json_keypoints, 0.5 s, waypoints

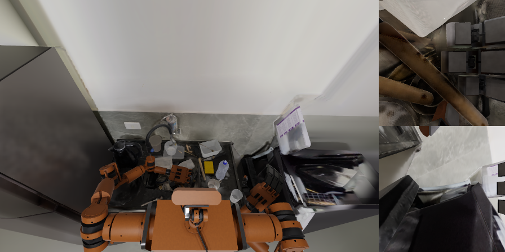R 325 -433 265, 79 -2 -61, -1 100 -3, 114, tips -129 -30 147, -227 -162 111, -204 -195 108, -175 -220 96. L 359 59 20, 4 15 -99, 58 -81 -10, 10, tips -134 68 121, -128 99 116, -81 102 112, -61 128 98. Camera -120 35 1258, 68 -2 -74, 0 -100 3
{"right": {"points": [230.2, -430.8, 338.2, 325.4, -499.6, 266.7, 324.7, -365.7, 262.5], "thumb": [-129.2, -30.1, 147.2], "index": [-226.8, -162.5, 110.7], "middle": [-204.1, -195.1, 107.6], "ring": [-175.3, -220.4, 95.9]}, "left": {"points": [354.9, 41.0, 138.2, 368.1, 46.6, 18.1, 350.5, 71.0, 21.1], "thumb": [-133.9, 67.8, 120.9], "index": [-128.1, 98.9, 115.6], "middle": [-81.5, 102.3, 111.6], "ring": [-60.5, 127.6, 98.5]}}

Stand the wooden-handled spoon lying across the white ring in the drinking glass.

{"right": {"points": [230.0, -431.2, 338.3, 325.1, -499.9, 266.9, 324.5, -366.0, 262.8], "thumb": [-129.1, -29.9, 147.3], "index": [-226.3, -162.2, 111.2], "middle": [-203.9, -195.0, 107.8], "ring": [-175.0, -220.3, 96.1]}, "left": {"points": [377.5, 32.3, 171.6, 366.8, 38.0, 51.3, 348.6, 59.9, 57.5], "thumb": [-133.7, 67.8, 121.1], "index": [-127.9, 98.7, 115.4], "middle": [-81.7, 102.4, 110.6], "ring": [-59.8, 126.8, 97.9]}}
